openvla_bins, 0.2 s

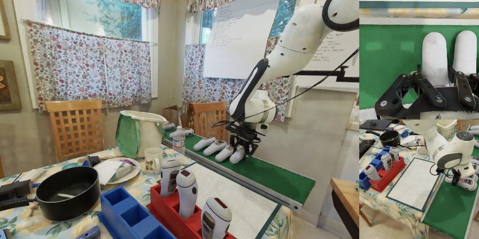R 304 186 888, -12 93 35, -67 -34 66, 51. Camera 471, 4 -96 -27

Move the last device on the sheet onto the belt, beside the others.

127 137 131 128 129 128 31
